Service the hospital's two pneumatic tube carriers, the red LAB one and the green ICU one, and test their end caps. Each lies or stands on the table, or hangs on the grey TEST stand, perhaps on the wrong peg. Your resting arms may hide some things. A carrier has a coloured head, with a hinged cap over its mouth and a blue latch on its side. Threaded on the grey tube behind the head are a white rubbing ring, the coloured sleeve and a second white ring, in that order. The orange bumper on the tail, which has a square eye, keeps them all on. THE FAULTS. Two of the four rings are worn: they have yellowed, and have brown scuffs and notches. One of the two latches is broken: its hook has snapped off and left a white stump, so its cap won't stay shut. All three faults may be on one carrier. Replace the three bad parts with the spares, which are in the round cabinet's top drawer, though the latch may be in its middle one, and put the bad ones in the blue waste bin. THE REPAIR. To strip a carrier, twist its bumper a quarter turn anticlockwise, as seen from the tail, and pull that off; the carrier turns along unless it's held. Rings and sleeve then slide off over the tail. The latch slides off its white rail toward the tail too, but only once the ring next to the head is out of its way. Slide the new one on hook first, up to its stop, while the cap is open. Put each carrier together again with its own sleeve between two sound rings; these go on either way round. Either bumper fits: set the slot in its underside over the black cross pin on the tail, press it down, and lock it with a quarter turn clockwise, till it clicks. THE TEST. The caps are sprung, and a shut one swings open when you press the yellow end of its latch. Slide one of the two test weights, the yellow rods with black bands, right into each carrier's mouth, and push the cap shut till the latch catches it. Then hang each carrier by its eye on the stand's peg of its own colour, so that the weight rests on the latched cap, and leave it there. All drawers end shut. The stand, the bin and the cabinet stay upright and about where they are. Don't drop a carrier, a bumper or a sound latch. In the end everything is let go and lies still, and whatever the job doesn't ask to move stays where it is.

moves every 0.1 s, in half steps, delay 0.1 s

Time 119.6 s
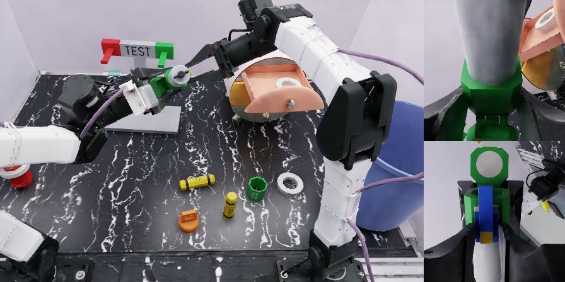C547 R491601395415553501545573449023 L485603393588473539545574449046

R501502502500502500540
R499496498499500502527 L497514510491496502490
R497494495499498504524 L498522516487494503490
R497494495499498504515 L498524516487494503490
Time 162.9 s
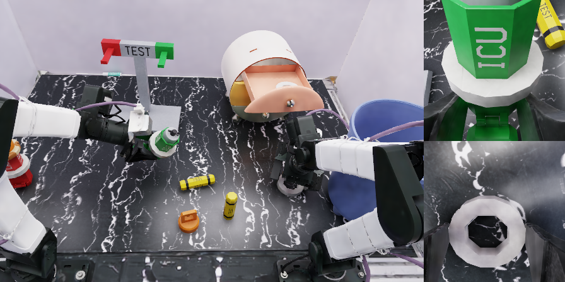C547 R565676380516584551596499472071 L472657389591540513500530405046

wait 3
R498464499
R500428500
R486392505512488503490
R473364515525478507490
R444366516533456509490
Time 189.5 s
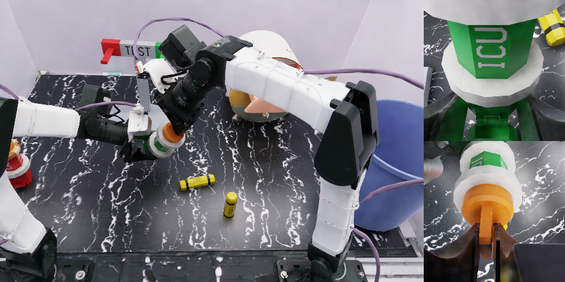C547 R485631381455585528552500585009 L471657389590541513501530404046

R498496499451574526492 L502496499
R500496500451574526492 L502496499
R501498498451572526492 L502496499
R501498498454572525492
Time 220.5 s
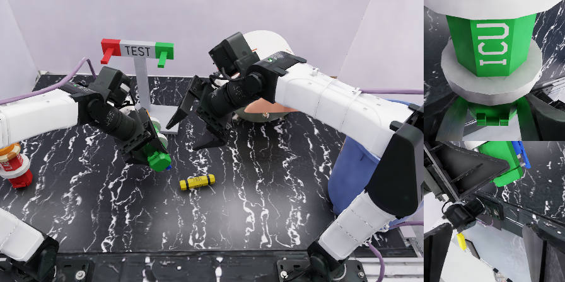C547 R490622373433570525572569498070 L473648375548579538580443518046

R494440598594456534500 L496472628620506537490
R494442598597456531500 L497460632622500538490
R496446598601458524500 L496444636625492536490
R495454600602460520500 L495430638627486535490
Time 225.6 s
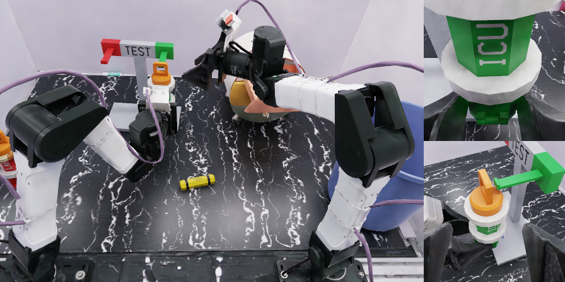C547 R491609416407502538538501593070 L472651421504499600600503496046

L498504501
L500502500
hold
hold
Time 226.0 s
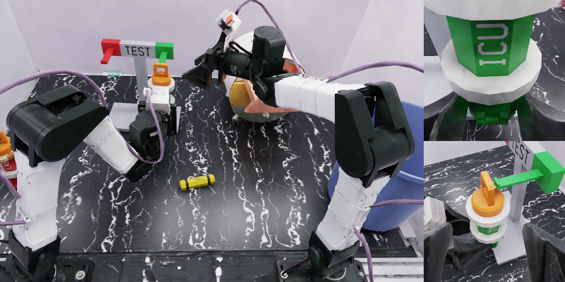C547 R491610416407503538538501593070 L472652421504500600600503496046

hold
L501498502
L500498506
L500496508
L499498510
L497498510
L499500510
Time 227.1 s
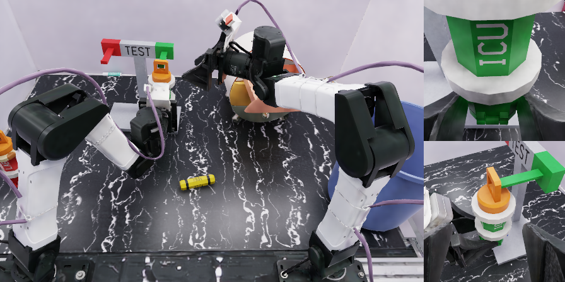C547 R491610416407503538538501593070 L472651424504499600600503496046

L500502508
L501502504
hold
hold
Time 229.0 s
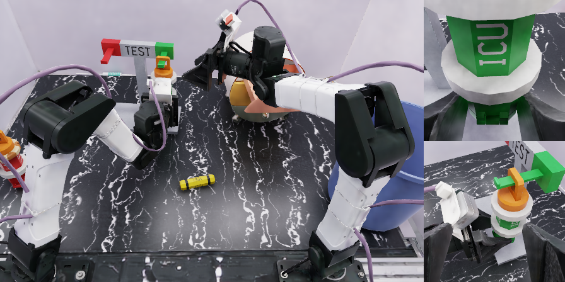C547 R491610416407503538538501593070 L473653432504500600600503496046

L498504499
L498504499
L498504499
L498504499
L498504499
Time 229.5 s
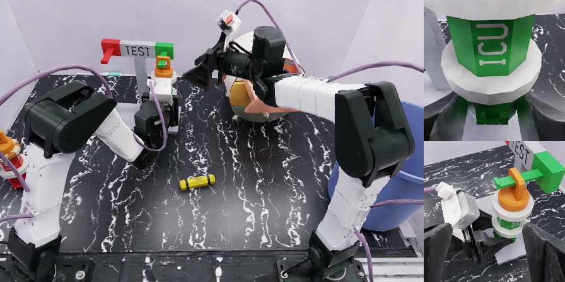C547 R491610416407503538538501593070 L473654432504500600600503496046

L498504499
L499504498
L499504498
L499504498
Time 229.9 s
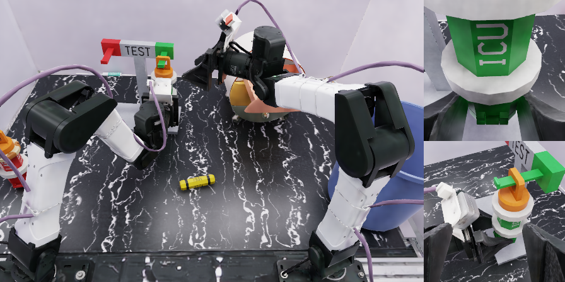C547 R491610416407503538538501593070 L473654432504499600600503496046

L499504498
L499504498
L499504498500500500531
L499504498500500500531
L499506498498500499526
L497518497493500504500
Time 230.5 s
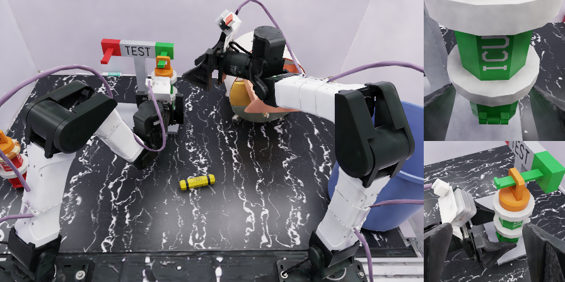C547 R491610416407503538538501593070 L473651432504495600600500496076

L497524497490500506500
L497524497490500506500
L497522497490500506500
L497520495493500504500
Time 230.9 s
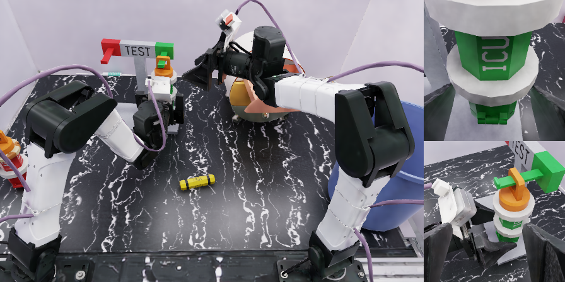C547 R491610416407503538538501593070 L473652432504497600600501496076

L498518493
L499512487
L498512483
L498514456
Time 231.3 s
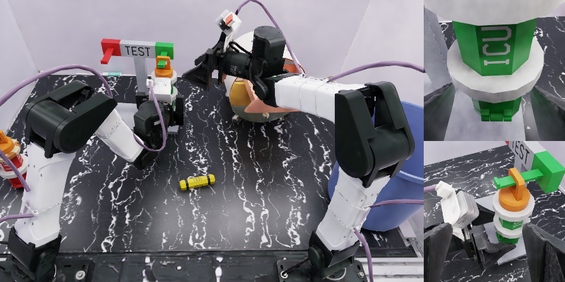C547 R491610416407503538538501593070 L472654432504499600600503496076

L496514431
L482494422497500503500
L472458428498500506500
L435420441492502514500
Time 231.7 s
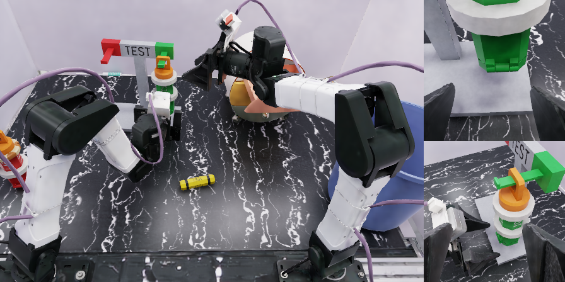C547 R491610416407503538538501593070 L470660421506507600600508494076

L404416442480504528500
L379442436467506539500
L370476429455508544500
L377510421444512545500
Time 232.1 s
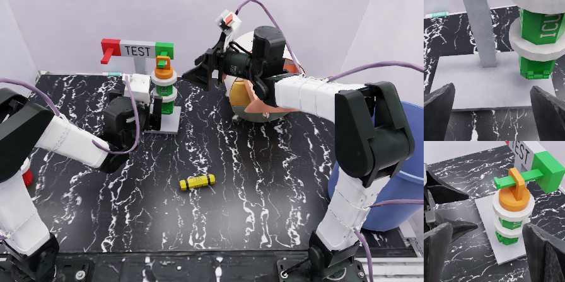C547 R491610416407503538538501593070 L453639415503510599599515496076

L383532414435516542500
L385528412433514533500
L389512414435512524500
L398482420445508512500
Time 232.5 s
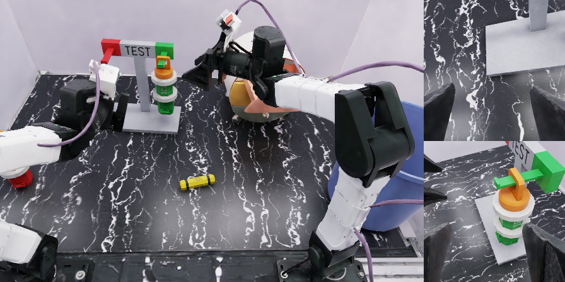C547 R491610416407503538538501593070 L431638404499535594596527490076

L401462423451506503500
L404460420454500496500
L406458418457494490500
L410466411459488483500
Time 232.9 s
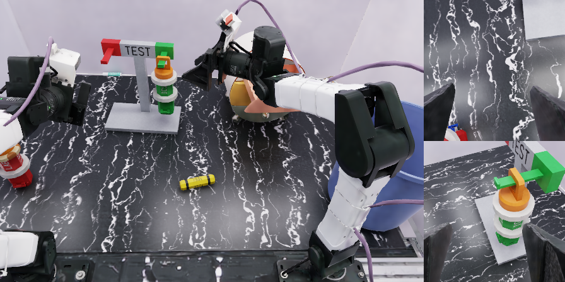C547 R491610416407503538538501593070 L412628395494552585597524493076

L410468405462482479500
L412480397464474473500
L417486394466470472500
L436506401469470471500
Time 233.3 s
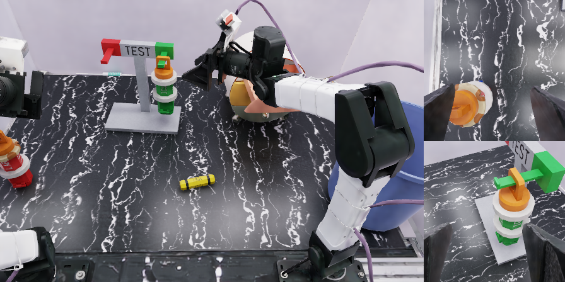C547 R491610416407503538538501593070 L393621381484564575599513510076

L450520410471472471500
L474524429476480475500
L486518446483486479500
L498508470491496487500
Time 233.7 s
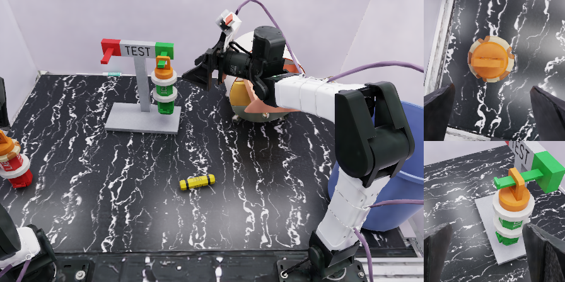C547 R491610416407503538538501593070 L384624368480576562596503527076

L505500489496502493500
L508496500499506498500
L507492506501508498500
L504492507502506501500
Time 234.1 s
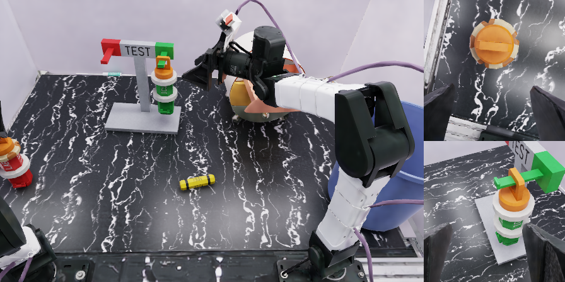C547 R491610416407503538538501593070 L385625365481578560596501529076

L502492509502506501500
L502494507502506501500
L500494506
L501498502
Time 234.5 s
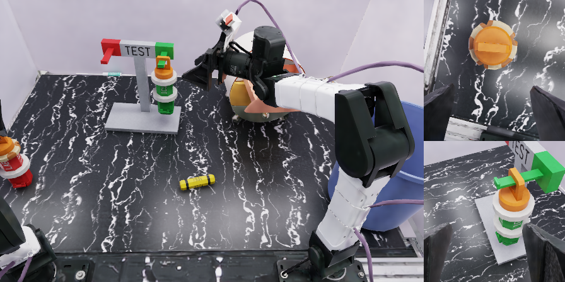C547 R491610416407503538538501593070 L385624366483578561596500527076

hold
hold
hold
L494512515504506501494
L486524529505514504494
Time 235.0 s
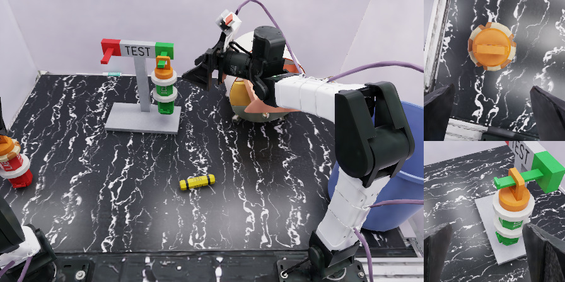C547 R491610416407503538538501593070 L385624367483577561597500526075

L486526527505514504495
L487536532504510501500
L490540528
L491534525
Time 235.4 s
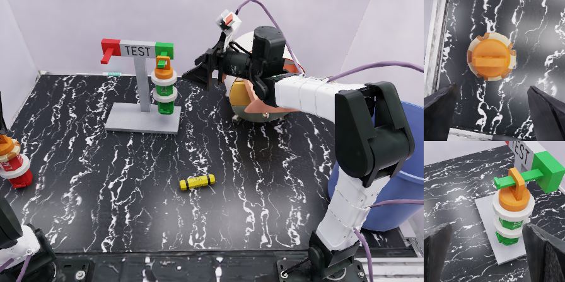C547 R491610416407503538538501593070 L383626370486576564598501520071

L491534525
L494532523
L496534522
L497532518
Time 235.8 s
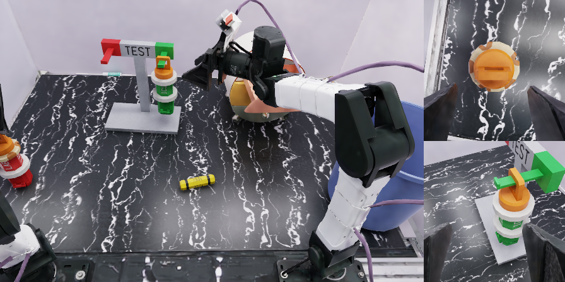C547 R491610416407503538538501593070 L382629373487575564598501519071

L495530517
L495530517
L497532518
L498534516
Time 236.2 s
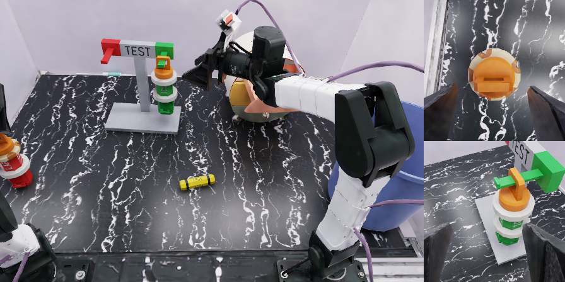C547 R491610416407503538538501593070 L382631375487575565598501518071

L497528510
L496524505498494499500
L497520503498494499500
L498520501498494499500
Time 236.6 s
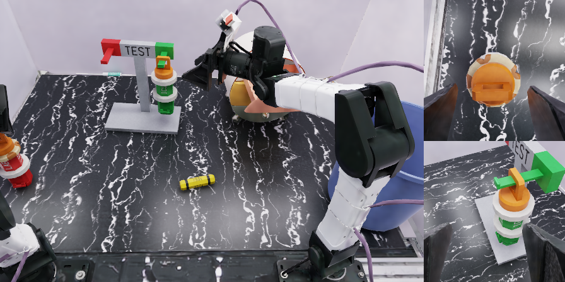C547 R491610416407503538538501593070 L382632376487575565598501518071

L498520499496494499500
L498520499496494499500
L500518500496494499500
L498512499
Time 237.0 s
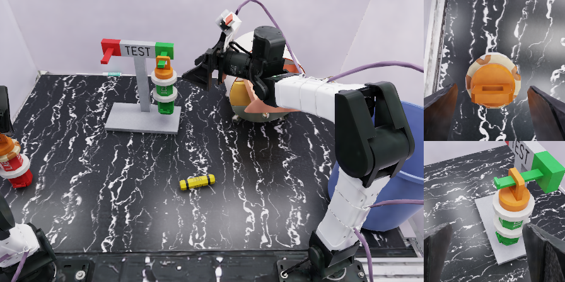C547 R491610416407503538538501593070 L382634376487576564598501519071

L498506501
hold
hold
hold
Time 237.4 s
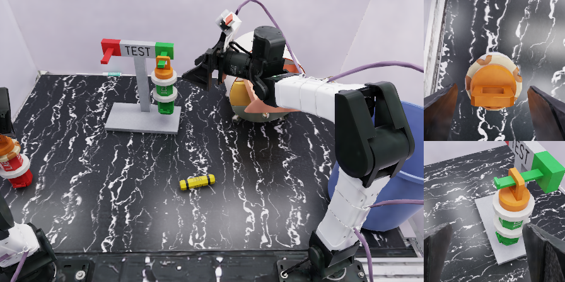C547 R491610416407503538538501593070 L381634377485576564598501521071

hold
hold
L502500499501502498463
L502500499500502500463
L502500499500502500474
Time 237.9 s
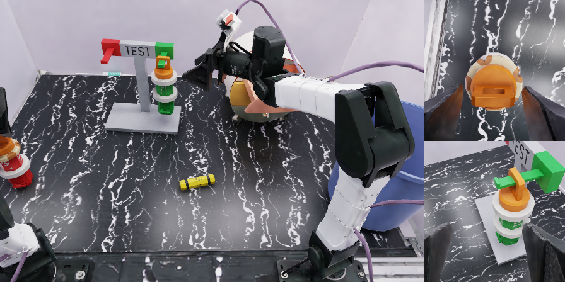C547 R491610416407503538538501593070 L381634377485576564598501521038

hold
hold
hold
L502500499501502498506
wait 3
L502500501501502498490
hold
hold
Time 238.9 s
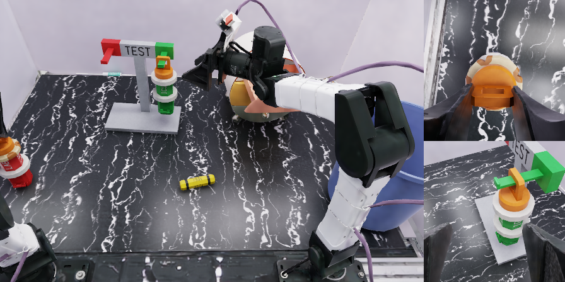C547 R491610416407503538538501593070 L381634377486576564598501520038

hold
hold
R498502491479496500500 L502470499
R498502483456492502500 L502440499
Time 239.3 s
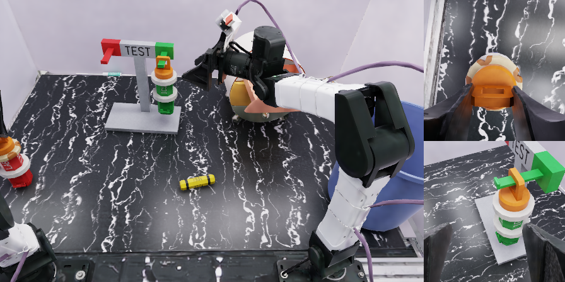C547 R491610416407503538538501593070 L382634377487576564598501519038

R499502475431490502500 L514422504499504502490
R498494468416490504500 L520410512502508507490
R499498465406490503500 L558414524506524516490
R499512458396492501500 L592426534504538522490
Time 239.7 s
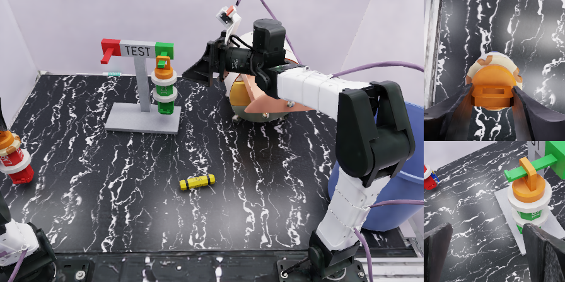C547 R491608413406512533535530589070 L386626377492577563599499514038

R500522456390492499500 L619434537503548528490
R498530456388494498500 L622432533506548533490
R497538458385496497500 L614424529511546534490
R500540456385498497500 L609424528515544535490
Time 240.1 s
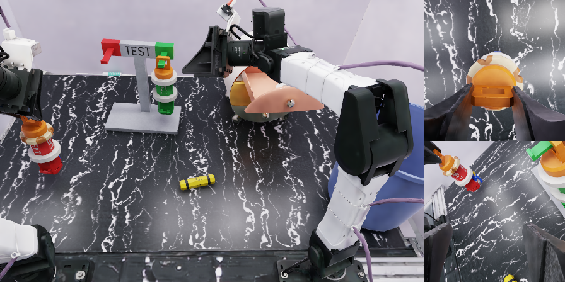C547 R491607407406524523533566568070 L410621383507579561598507480038

R499532458385500497500 L607426525518540532490
R499522458387500496500 L610430524520540532490
R498516460389502496500 L613432521521538529490
R499514458389502496500 L613430519524538527490
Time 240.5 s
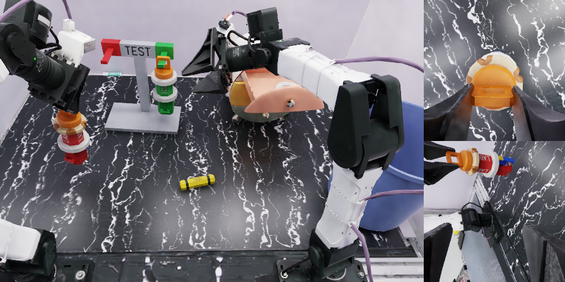C547 R491610402406533511535589529070 L432616384517578560586517452038

R501516459387504496500 L614428515529536524490
R500512461388506494500 L613426512531536523490
R498510462388506494500 L615426505532536519490
R498506462388508494500 L615424503535536516490
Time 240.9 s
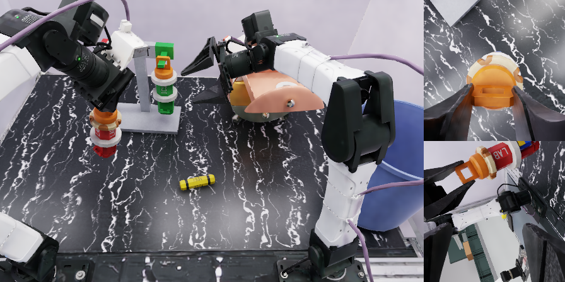C547 R491611397408538498538591484070 L455611382527577557568527432038

R498504460390508493500 L617424497536536514490
R498502462390510493500 L616422492538536513490
R497502464398508493500 L603422495537532508490
R496502468407508493500 L590426498536528506490
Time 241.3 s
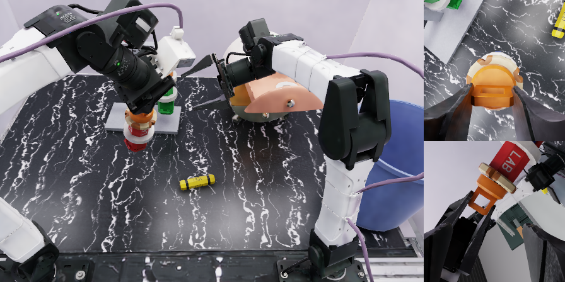C547 R492611392409539487539573445070 L476607377538575554546536419038

R495506472422504495500 L561430506534518503490
R494508476433502496500 L545434510533512501490
R495512480449500498500 L522440517529504500490
R496514484461498500500 L506442522526498497490
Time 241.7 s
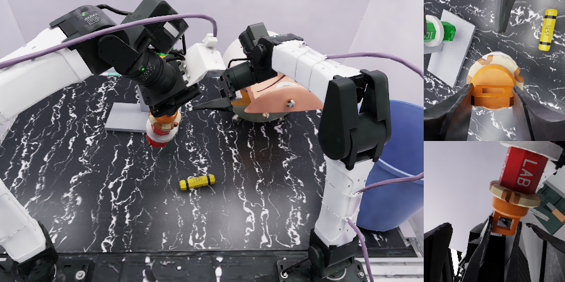C547 R492610390409537482538557427070 L486605374543574552533541415038

R495514488469498500500 L499444527524494494490
R495514488475496501500 L495446526522492494490
R495514488477496502500 L495448526522490494490
R496514491477496502500 L495448526522490494490
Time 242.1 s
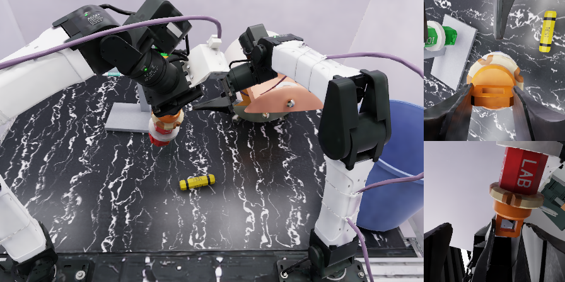C547 R492610389409537480538553424070 L486604374543573553532542415038

R496516493479496500500 L496452524520492495490
R495514495485498500500 L497464518516494496490
R497506495494498500500 L501478513511496497490
R497496495 L502490509507498498490
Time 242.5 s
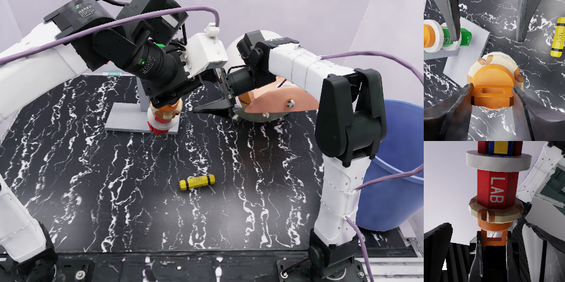C547 R492613389409535476539545420070 L485598377543568560536548420038

R499492498 L503496503
R499494498
R500494500
R500494500 L501504498
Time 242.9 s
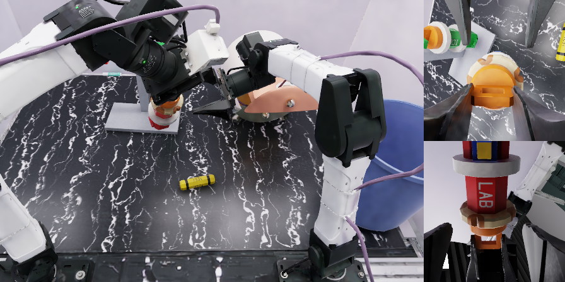C547 R492612388409534476539545420070 L486597378543566561536549421038

R500494500 L499504498
R500494500 L499504498
R500494500 L499504498
R500494500 L499504498
R500494500 L499504498
R500494500 L499506498
R500494500 L499504498
R482502497502500501500 L499504498
R463508492
R467508493
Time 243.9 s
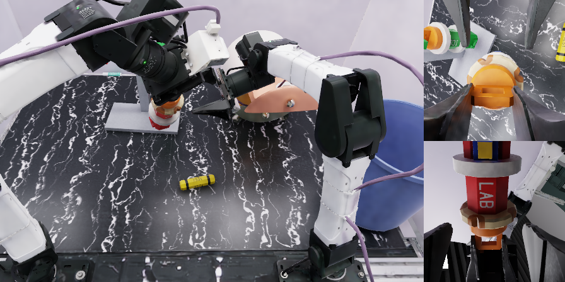C547 R490612388409534475539546421070 L486597378543566561536549421038

R467514493
R471514500
R479514502
R479516502
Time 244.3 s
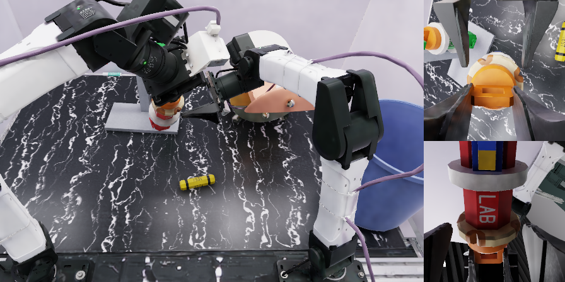C547 R484614386409533473540546421070 L486598378543567561536549421038

R479514500
R481514503
R483512502
R485512502
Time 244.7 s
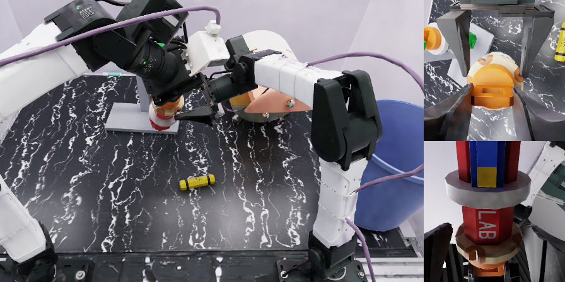C547 R481615385409533473540546421070 L486598377543567561536549421038

R485514502
R485514502
R485512502
R491510504
